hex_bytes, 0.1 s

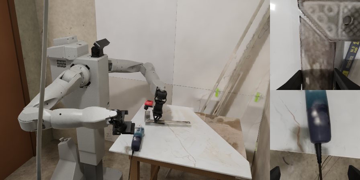R -49 717 1235, 25 77 58, 96 -14 -23, 80. L 154 833 1629, -18 98 2, 6 -1 100, 38. Base. Camera 893, 0 34 94, 100 0 0

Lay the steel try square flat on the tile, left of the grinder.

80080080080080080018C86A87B80B7FA7F184DFFF800800800
